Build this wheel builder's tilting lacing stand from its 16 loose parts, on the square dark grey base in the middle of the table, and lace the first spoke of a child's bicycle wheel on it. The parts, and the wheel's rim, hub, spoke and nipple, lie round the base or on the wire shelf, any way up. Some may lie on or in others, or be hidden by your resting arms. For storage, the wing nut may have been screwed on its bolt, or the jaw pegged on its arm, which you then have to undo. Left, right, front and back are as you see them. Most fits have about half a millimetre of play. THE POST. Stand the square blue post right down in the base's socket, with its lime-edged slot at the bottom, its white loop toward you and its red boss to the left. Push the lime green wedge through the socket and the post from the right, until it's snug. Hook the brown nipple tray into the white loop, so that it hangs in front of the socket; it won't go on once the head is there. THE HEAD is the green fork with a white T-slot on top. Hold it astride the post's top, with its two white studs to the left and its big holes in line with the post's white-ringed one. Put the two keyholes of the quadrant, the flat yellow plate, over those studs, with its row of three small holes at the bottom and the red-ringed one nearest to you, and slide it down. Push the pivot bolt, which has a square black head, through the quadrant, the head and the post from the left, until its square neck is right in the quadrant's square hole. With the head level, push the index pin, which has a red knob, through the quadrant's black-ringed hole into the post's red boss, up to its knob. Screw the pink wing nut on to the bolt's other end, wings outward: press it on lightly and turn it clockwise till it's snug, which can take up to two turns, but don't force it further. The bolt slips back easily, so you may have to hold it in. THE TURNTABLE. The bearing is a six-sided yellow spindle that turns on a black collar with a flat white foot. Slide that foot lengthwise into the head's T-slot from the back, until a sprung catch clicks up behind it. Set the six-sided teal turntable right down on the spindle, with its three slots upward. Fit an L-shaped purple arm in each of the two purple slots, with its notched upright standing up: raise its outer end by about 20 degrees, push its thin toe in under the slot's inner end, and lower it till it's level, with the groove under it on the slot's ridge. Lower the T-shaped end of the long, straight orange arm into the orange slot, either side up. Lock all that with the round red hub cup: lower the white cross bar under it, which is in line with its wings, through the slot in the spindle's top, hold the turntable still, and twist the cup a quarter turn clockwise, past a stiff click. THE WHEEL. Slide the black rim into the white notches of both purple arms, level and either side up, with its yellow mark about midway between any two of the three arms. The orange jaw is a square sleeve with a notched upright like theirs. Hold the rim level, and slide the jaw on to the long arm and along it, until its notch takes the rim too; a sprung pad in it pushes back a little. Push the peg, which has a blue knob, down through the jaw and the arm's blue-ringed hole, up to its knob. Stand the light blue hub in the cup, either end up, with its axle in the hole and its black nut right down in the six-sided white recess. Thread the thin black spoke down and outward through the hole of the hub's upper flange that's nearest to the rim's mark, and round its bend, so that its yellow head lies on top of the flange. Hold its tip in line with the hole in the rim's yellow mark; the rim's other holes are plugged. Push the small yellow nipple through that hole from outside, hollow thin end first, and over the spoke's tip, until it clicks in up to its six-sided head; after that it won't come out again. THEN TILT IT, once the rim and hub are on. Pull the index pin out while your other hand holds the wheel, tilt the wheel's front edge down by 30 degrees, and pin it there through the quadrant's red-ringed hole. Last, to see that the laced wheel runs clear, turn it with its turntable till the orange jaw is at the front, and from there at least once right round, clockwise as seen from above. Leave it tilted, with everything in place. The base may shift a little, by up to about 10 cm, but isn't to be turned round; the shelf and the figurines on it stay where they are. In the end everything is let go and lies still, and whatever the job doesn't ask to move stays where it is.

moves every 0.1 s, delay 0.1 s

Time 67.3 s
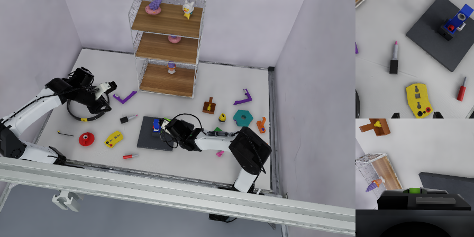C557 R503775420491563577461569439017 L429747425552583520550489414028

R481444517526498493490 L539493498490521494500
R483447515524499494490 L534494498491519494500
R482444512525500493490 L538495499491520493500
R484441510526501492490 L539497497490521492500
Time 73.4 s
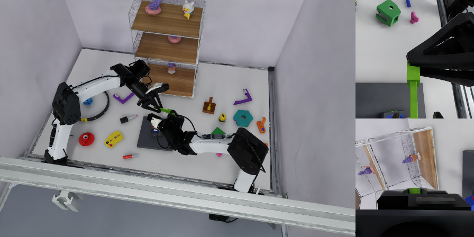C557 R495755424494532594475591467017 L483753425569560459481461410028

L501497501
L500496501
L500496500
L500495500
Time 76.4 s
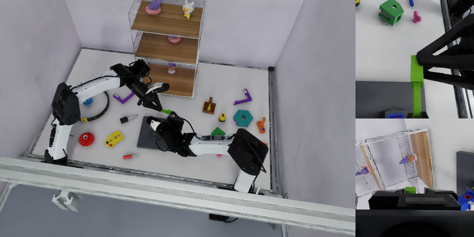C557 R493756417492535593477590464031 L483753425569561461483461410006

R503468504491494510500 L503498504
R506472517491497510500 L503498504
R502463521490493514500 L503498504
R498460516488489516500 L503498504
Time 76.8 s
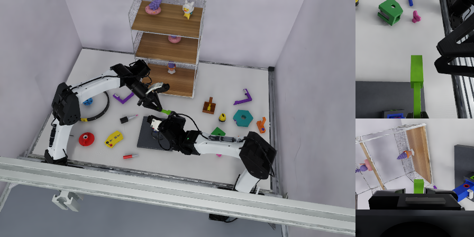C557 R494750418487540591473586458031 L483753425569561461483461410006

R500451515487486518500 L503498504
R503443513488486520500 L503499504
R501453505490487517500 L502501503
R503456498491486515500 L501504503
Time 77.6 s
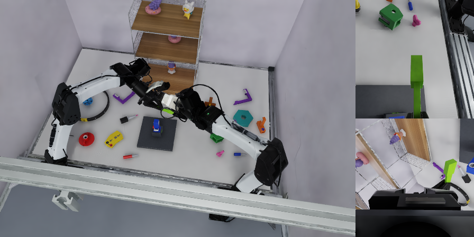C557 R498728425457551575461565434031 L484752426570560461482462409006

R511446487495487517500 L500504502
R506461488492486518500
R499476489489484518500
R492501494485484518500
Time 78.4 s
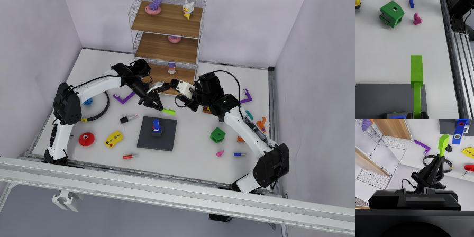C557 R500725425432552552461534415031 L484753426569560461482461409006

R490527500481488519500
R493521497482488521500
R494518495482487522500
R495515493482487522500
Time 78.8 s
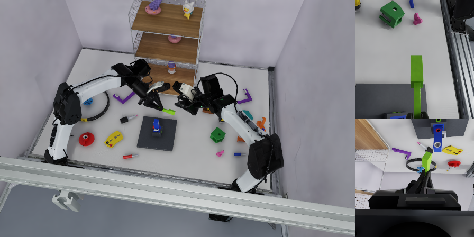C557 R499740426421552532465504406031 L484753426569560461482461409006

R497512492482486523500
R500510491483488521500
R503507492486490519500
R504504493488492516500
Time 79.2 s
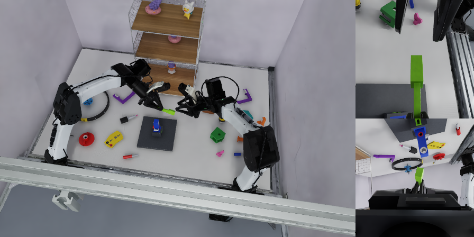C557 R500747425412544518472482406031 L484753426569560461482461409006

R501502493492493513500
R499500494494494511500
R497501494495495509500
R498501496496496508500
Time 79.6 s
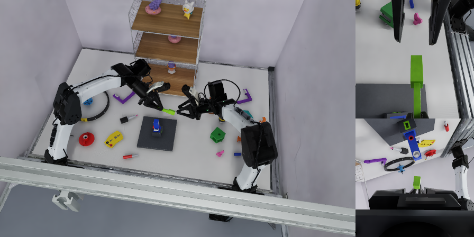C557 R500751424408538511477470407031 L484753426569560461482461409006

R498501497496496507500
R499502497496496507500
R499501497497496506500
R500499497498497505500
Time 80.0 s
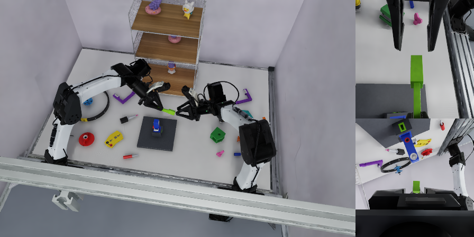C557 R499753423407535507479464409031 L484753426569560461482461409006

R501496497500497505500
R502495497501498504500
R502495497501498504500
R502495498501498504500
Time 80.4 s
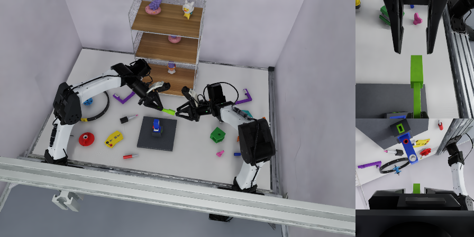C557 R499754423406533506480462409031 L484753426569560461482461409006

R502494498501498503500
R501495499501498502500
R500497499
R500498499
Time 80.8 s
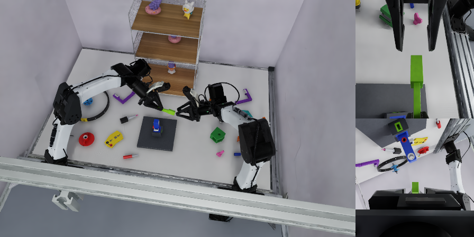C557 R499753423405531505483462409031 L484753426569560461482461409006

hold
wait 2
R495499503501501500500
R489499505501501501500
R489499505
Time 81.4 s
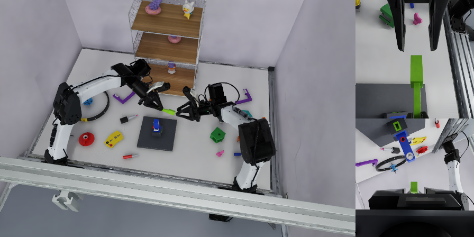C557 R499753422405530505484462409031 L484753426569560461482461409006

R487501505
R486504504
R485505504
R488506505
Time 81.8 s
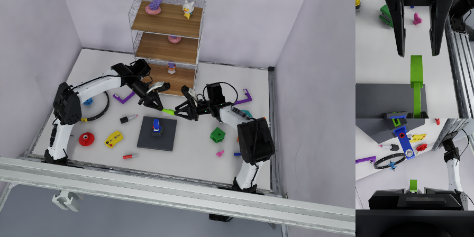C557 R497752423404528504485463408031 L484753426569560461482461409006

R489506505500502500500
R490507506
R489507505
R488509503
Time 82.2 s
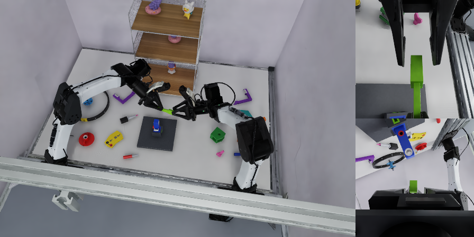C557 R494752423404527504486463408031 L484753426569560461482461409006

R491508503
R494508503499502498500
R496508503498502498500
R496508503498502498500
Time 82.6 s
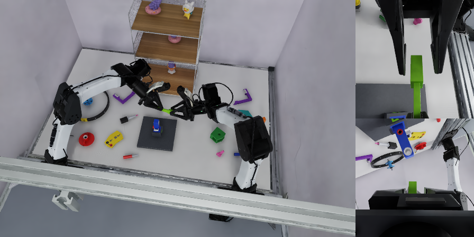C557 R492752423404527503487463408031 L484753426569560461482461409006

R496507503499502498500
R496506503499502498500
R497505503
R498503502
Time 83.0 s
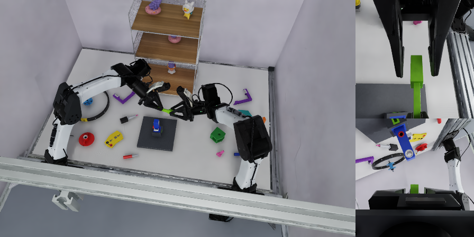C557 R492754423404528504485462408031 L484753426569560461482461409006

R499500502
hold
hold
hold
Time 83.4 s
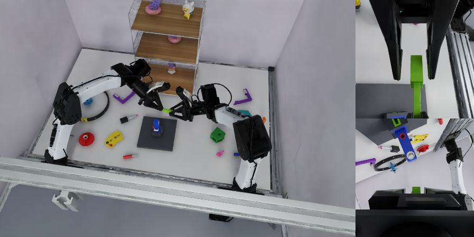C557 R492755424405529505484462409031 L484753426569560461482461409006

hold
R500499500500500501469
R500499500500500501469
R500499499500500501484
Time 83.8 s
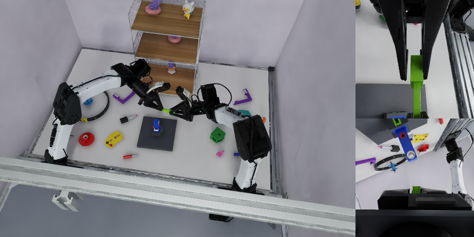C557 R491754424404529504484462409011 L484753426569561461483462409006

R500500500500500500490
R500500501500500500490
R500500500500500500490
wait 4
L498500497500501500516
L497501496499501501516
L487494499499502502514
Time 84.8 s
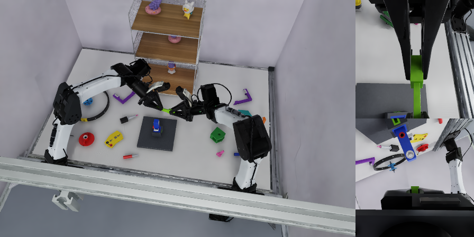C557 R491754424404529505484462409012 L484753426569561461483462409013

L478487502498502502500
R501501500502500500490 L472479508
R501501500503500499490 L469476514498499501500
R506509505509500498490 L478473499496499502500
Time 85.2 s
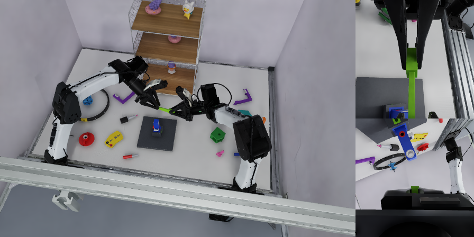C557 R491754424404528505484463409012 L479749428568561460483460410020

R511518510513500496490 L489471480494499503500
R514524514517499494490 L498469466493500503500
R519531516518500493490 L501465458493500502500
R522532516519500492490 L502463457493500502500
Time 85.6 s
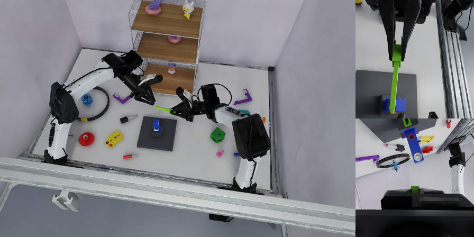C557 R493758426405530507484472405012 L476742426568561459485457411020

R522531514519500492490 L500466459492499503500
R521534509518499491490 L499470460492498506500
R521538504516498491490 L497474459492497508500
R519538500514498491490 L496478462493497509500
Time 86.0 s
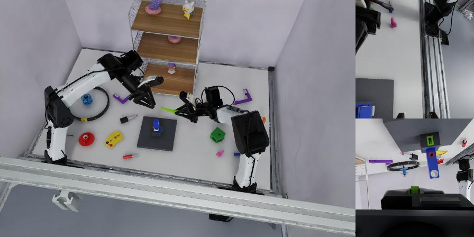C557 R498766431407535513482489402012 L477731414567560456484453413020

R517540492511498491490 L497493469496494513500
R515540484509498490490 L498507479499491517500
R513536482508498491490 L499517487501490518500
R509535479506497492490 L500527495502489520500
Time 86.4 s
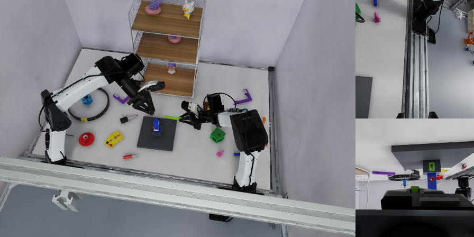C557 R503778427410542514483498401012 L477726403563563454490448415020

R505534477505497492490 L500532500504488520500
R502531477504497493490 L500533504504488519500
R495524480501497495490 L501540504505487521500
R488515486500497497490 L500548504505485524500
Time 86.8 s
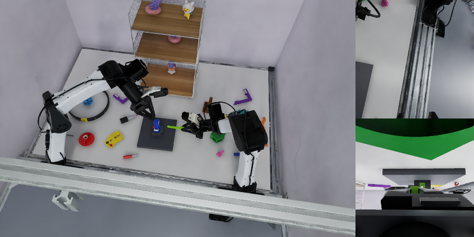C557 R505788421414548514484501401012 L478730400557572460503449414020

R489508492 L500556504506484527500
R494505494 L499562505507483529500
R500504496 L498564507509482530500
R502504496 L495564508510481530500
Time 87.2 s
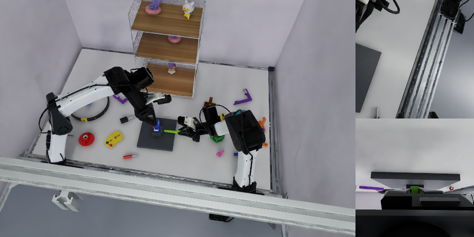C557 R501790418414550512488504401012 L479740398546584471524457413020

R502504496 L492561509512480529500
R502503496 L489559509513480528500
R502503496 L488556510516480526500
R502503496 L487554510517480525500
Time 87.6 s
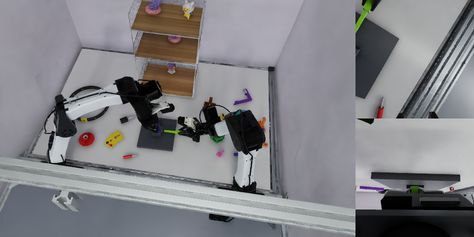C557 R501791418414550512488503401012 L478751397531594484544472415020

R501502498 L487551511520480524500
L487548512522480523500
L486546514523480521500
L485544514525481520500
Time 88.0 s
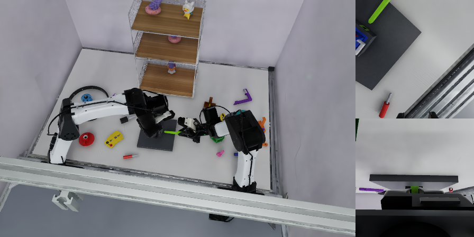C557 R502791417414550512487502401012 L477759396518598499557489419020

L484540515526482518500
L485536515528483516500
L486532514530483514500
L487529515531484512500
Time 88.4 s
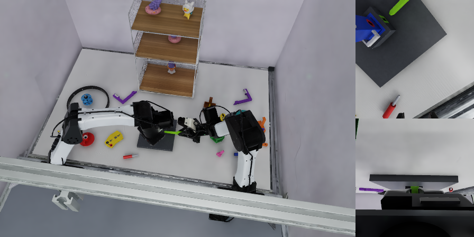C557 R502791417414550512487502401012 L476767396506598519568510427020

L490525515532485509500
L491523516533485507500
L497521519533485503500
L503520520532485499500
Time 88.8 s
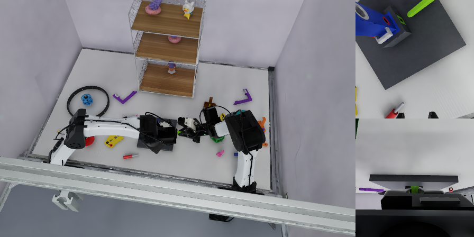C557 R502791417414550512487502401012 L475771396498592540575527440020

L507521521531485496500
L510519522529486493500
L508515520524490494500
L508512518523491494500
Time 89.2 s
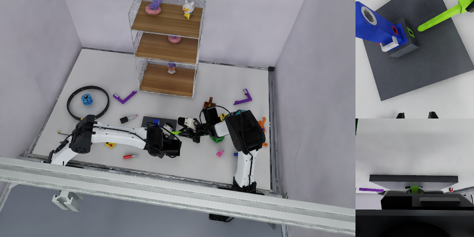C557 R502791417414550512487502401012 L478776398496582556583534456020

L508510516522493494500
L507512514521493495500
L505512512518495497500
L505510511517496497500
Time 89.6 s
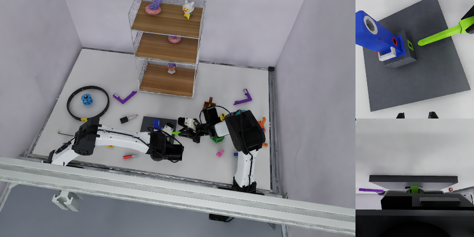C557 R502791417414550512487502401012 L481778399498576565588532465020

L505509511517496497500
L506509510518496497500
L506511509518496497500
L505508509516498498500
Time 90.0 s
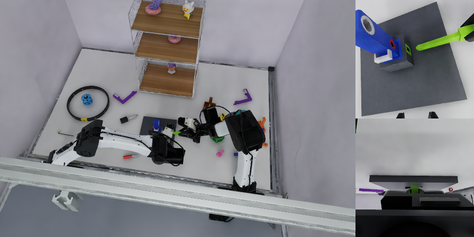C557 R502791417414550512487502401012 L482780400498572570591530471020

L503503509514499499500
L502500510512499500500
L500500510512499501500
L500501509511500501500
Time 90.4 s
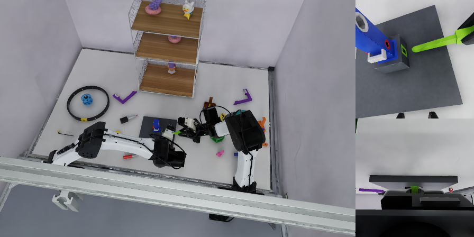C557 R502791417414550512487502401012 L484781400500569572592528473020

L499502509511500502500
L499502508510500502500
L498502507508500502500
L499499505506500501500
